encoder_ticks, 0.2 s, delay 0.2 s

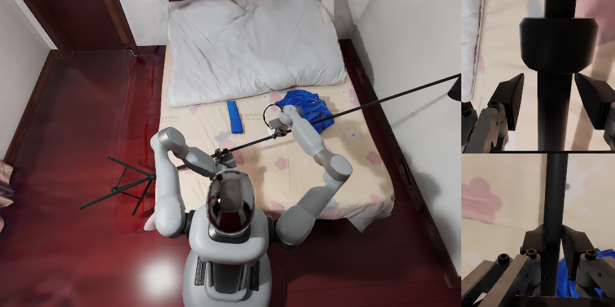R joints 19 51 -53 71 -12 -8 -77, 643 -236 213, 24 2 -97, 89 39 23, 17. L joints -31 -75 112 -104 -98 23 -65, 549 106 108, 78 9 -62, -54 -41 -74, 51. Camera -188 -10 1457, 48 3 -88, 9 -100 1
2263,2631,1449,2853,1909,1956,1176,17,1692,1197,3318,865,938,2308,1305,51

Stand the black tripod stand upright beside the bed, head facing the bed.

2271,2626,1452,2853,1904,1955,1181,0,1694,1199,3319,862,943,2302,1301,0
